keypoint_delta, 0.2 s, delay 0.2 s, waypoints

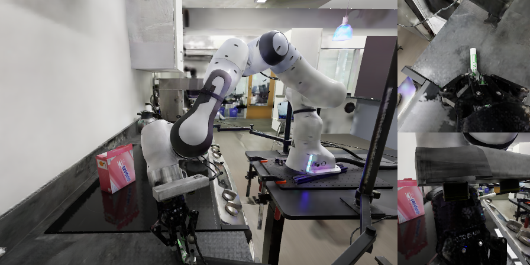R -42 423 386, 26 87 -43, -86 0 -51, 18. Camera 433, 0 27 96, 100 0 0

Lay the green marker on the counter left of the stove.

R501499500523500515476500486
